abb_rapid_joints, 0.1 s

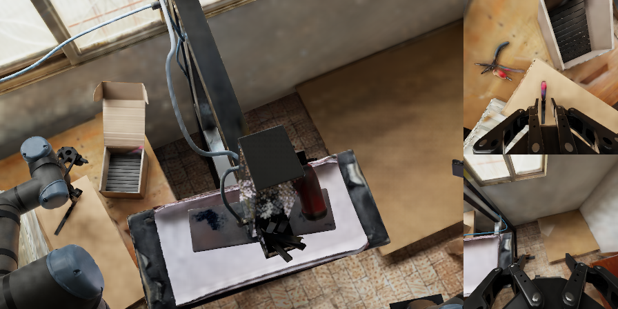R joints -73 -54 -112 -78 81 15, 376 -540 563, 47 -3 -88, -1 -100 2, 88. L joints -73 -122 -98 -60 96 52, 586 539 138, -19 4 -98, -57 -82 8, 30. Camera 145 83 1587, 32 -6 -95, -18 -98 0
T_ROB_R: MoveAbsJ [-72.9,-54.0,-111.5,-77.7,80.6,15.0], vmax, fine, tool0;
T_ROB_R: g_MoveTo 87.6;
T_ROB_L: MoveAbsJ [-73.0,-122.1,-97.9,-59.6,95.5,52.0], vmax, fine, tool0;
T_ROB_L: g_MoveTo 30.5;

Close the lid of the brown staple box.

T_ROB_L: MoveAbsJ [-72.9,-124.5,-94.1,-61.3,93.0,56.7], vmax, fine, tool0;
T_ROB_L: g_MoveTo 30.1;
